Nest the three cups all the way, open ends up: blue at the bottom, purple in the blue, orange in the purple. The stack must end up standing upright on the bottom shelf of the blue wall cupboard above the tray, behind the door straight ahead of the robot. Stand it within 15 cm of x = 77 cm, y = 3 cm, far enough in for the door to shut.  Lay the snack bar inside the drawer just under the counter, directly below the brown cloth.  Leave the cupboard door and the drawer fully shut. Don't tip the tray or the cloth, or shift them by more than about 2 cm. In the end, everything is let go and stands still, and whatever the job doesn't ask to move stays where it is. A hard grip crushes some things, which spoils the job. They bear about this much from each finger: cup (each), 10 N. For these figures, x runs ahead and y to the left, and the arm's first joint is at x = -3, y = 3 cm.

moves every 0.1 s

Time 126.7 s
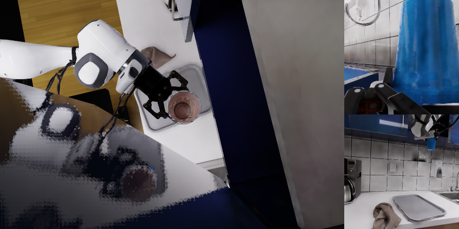C587 R511653259573534441563500578081e349661285

R489420517501495502500
R493420515501494502500
R497420515501494503500
R507421516501494503500
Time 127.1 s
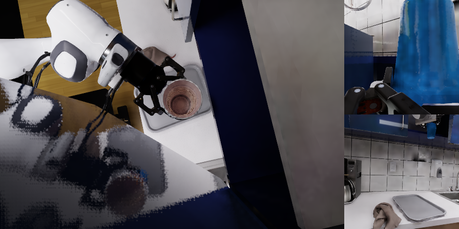C587 R509630262577534446558500582081e350654279

R517421516501493503500
R534427515501493502500
R549433514501494502500
R556452513501495502500
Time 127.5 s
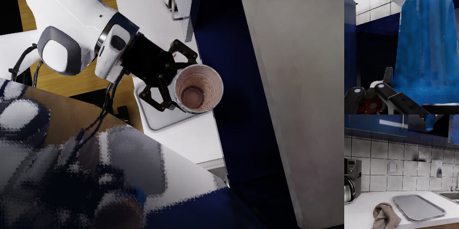C587 R518611264580534451552500585081e362646273

R556466513501496502500
R551475513501496502500
R535481513501497502500
R533486514
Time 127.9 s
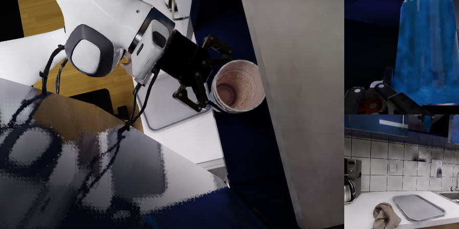C587 R534606264582536455548500587081e380642268

R534491514
R539495515500499501500
R530496512
R526503510
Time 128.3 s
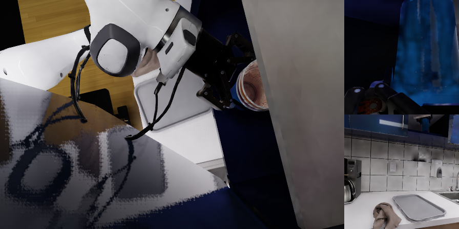C587 R546605264582535455548500588081e391643266

R522508512
R516509514
R511514513
R507516513501499501500
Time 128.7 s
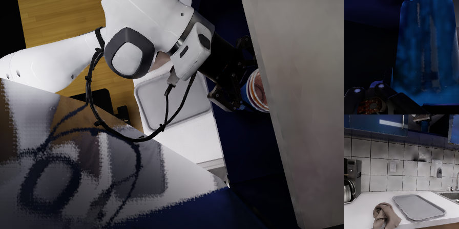C587 R551608264582536455548501588081e396644265

R505517513
R505515513
R504514513
R502513513
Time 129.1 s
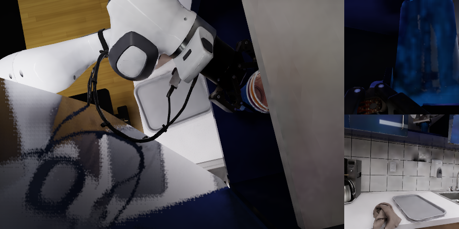C587 R552612264582537456547502588081e396644266

R501513513
R500513512
R500512511
R500512510
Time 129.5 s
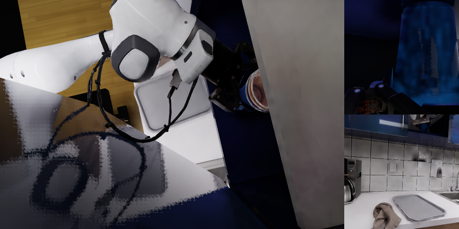C587 R552615265582538457546502589081e395644266

R500508510
R499505509501501497500
R499503509501501497500
R499502509501502497500
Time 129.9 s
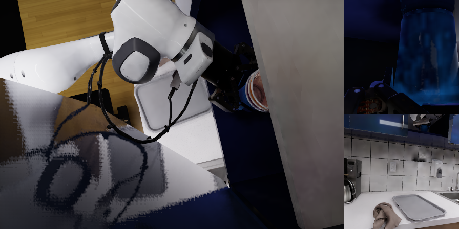C587 R552617265582538458545502589081e394644266

R499501510
R499501510
R499501509
R499500507
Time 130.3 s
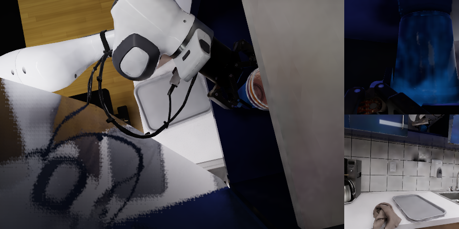C587 R552617267582536456547500588081e393645268

R500500503
hold
hold
R501499498
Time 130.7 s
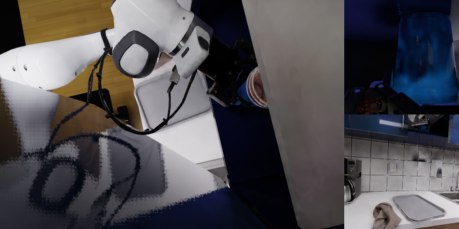C587 R552617268582536456547500588081e393645269

hold
hold
hold
hold
hold
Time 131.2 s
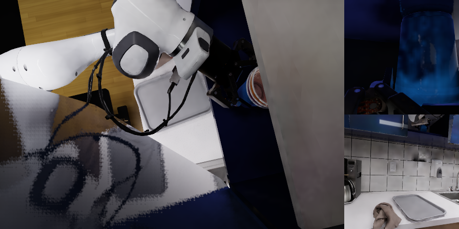C587 R552617267582536456548500588081e393645269

hold
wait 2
R487500509500499501506
R474500515500499501506
R469500517
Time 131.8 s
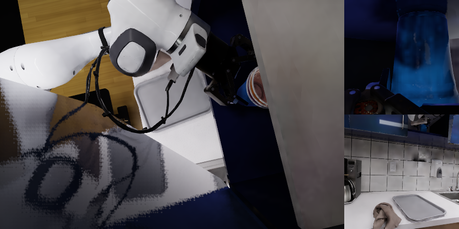C587 R550616270583535457546499589087e391645270

R461503517
R456506515
R458508510499503502500
R454507508499504501460
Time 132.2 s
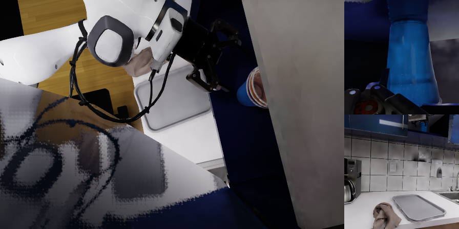C587 R540615278584537461543499590086e382644271

R451506506499504501460
R453506503498504501460
R450504501499504501460
R447503499499503501460
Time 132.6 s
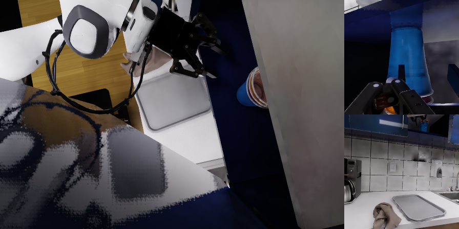C587 R528614283585537462541499591049e371644271

R444503497499503502460
R455505495499503502461
R454505494499502502471
R453505493499501503481
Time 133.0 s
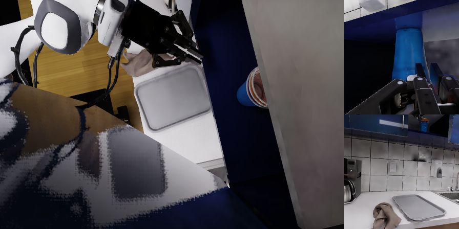C587 R516612285585537463540498592009e361644271

R447505492499501503491
R455506492499501503500
R453506492499501503500
R452506491499500504500
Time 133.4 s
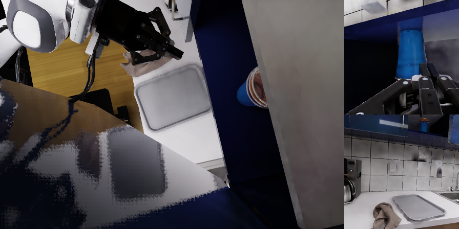C587 R504610287586537466538498593004e351646269

R447506491499499504495
R456507490499500504514
R454507490499499504500
R452508489499499504500
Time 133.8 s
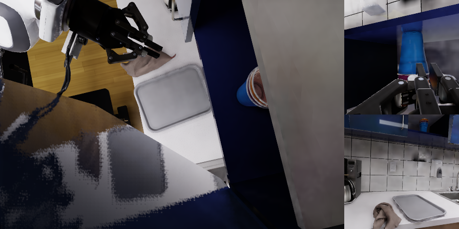C587 R493608288587538469535498594015e343648267

R447507489499498505493
R456508488499499504486
R454508487499498504488
R453509486499498505500
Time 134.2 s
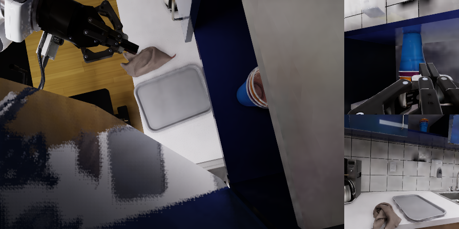C587 R480606288588539472531499595004e334650263

R449508485499497505500
R458509486500498505500
R457509484500497505500
R455510483500496505495
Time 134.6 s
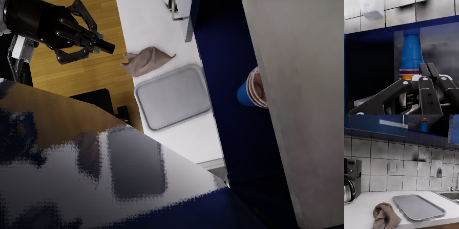C587 R469605288588541476526499596004e327653259

R451509481499495505514
R460510482499496505500
R459511479499495505500
R458511477500494506493
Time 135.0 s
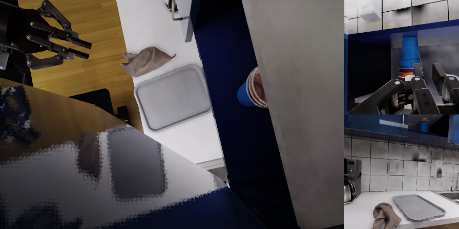C587 R457603286589542482520500598017e320656253

R454511473500492506486
R463512476500494506489
R464513472499492506500
R466514468499490507500
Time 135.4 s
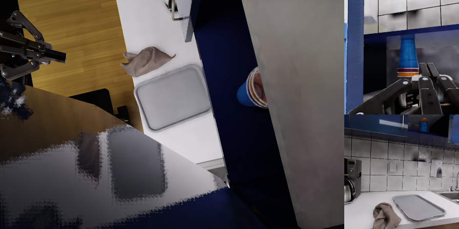C587 R445601281589543489512500599004e314659246

R464513462499488507500
R472514467500490506500
R477515463500488507495
R482516459499487507514
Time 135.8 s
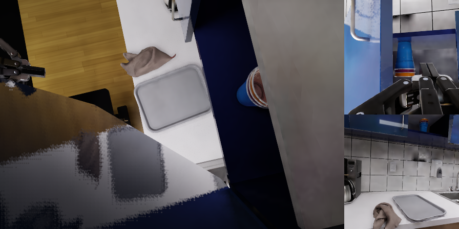C587 R437599273589545499501500600003e309662236

R485515453499485508500
R496515450499484508500
R507515451499483508493
R517516453499483509486
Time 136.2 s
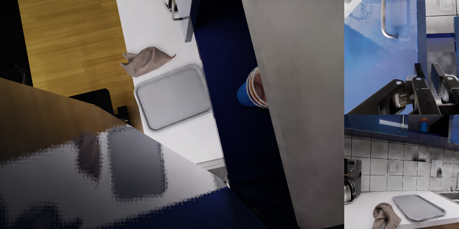C587 R435598258587548511487501599011e308662225

R517517467499488508488
R525516473499489507500
R532515477498490507500
R539514474498490507500
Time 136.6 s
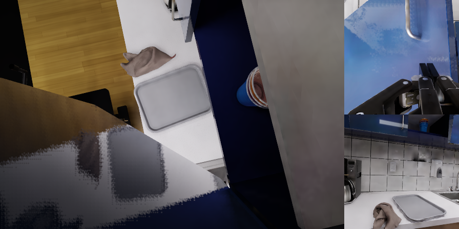C587 R440599249584551519477500597004e311659217

R534512481499492506500
R536509498499492505495
R537507514499493504514
R537507529499493503500
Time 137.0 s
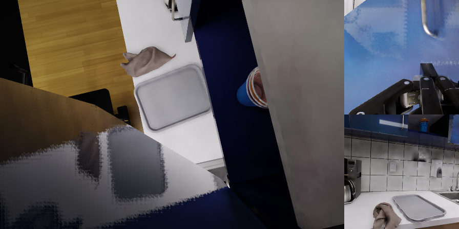C587 R448599247581553524472500596007e316655214

R537507538499494502500
R534508540499495502493
R534508542499495502486
R536509544500495502489
